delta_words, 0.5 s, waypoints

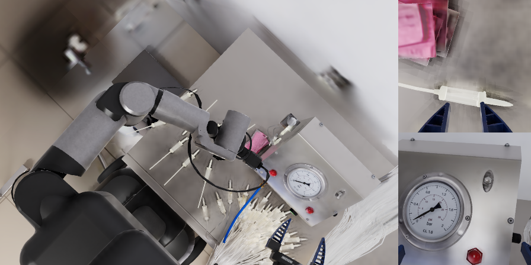R 304 1021 -227, 47 28 84, 87 1 -50, 102. L 107 1193 19, 7 99 -7, -56 -2 -83, 27. Camera 1232, 1 100 5, 100 -1 0

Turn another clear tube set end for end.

L left 12 up 12 near 15 tipaway 4 cw 46 tipright 2 open 1
